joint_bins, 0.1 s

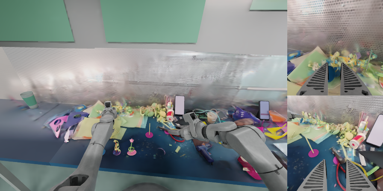R joints -78 -30 -1 -127 19 -62 20, 412 -164 80, 67 38 -64, 50 -87 0, 58. L joints 56 -3 -1 -80 0 26 14, 630 292 76, 90 23 -38, 23 -97 -5, 39. Base. Camera -117 25 636, 87 0 -50, 0 -100 0

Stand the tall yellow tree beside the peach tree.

128 128 128 128 128 128 128 126 121 129 127 142 128 121 127 87 128 128 128
